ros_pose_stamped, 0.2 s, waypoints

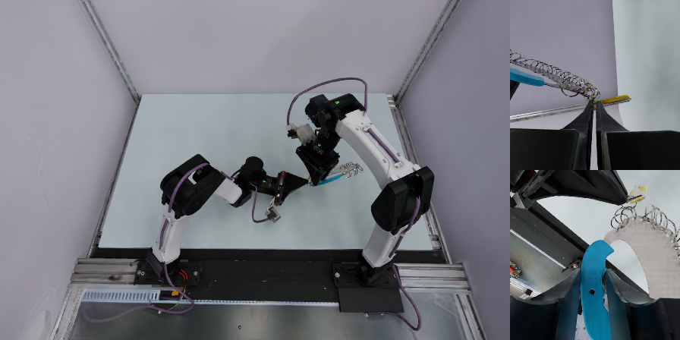R 241 -151 198, -12 22 -97, 64 -73 -25, 27. L 272 -122 105, -19 -98 -11, 13 9 -99, 2. Camera -171 14 939, 51 2 -86, 2 -100 -2
right_pose: {position: {x: 0.2408, y: -0.1506, z: 0.1976}, orientation: {x: -0.929, y: -0.347, z: 0.019, w: 0.127}}
right_gripper: {position: 0.0266}
left_pose: {position: {x: 0.2720, y: -0.1221, z: 0.1050}, orientation: {x: -0.114, y: -0.736, z: 0.667, w: 0.027}}
left_gripper: {position: 0.0018}

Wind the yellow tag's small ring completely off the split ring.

right_pose: {position: {x: 0.2410, y: -0.1521, z: 0.1944}, orientation: {x: -0.927, y: -0.354, z: 0.026, w: 0.121}}
right_gripper: {position: 0.0000}
left_pose: {position: {x: 0.2632, y: -0.1224, z: 0.1010}, orientation: {x: -0.132, y: -0.733, z: 0.666, w: 0.043}}
left_gripper: {position: 0.0000}
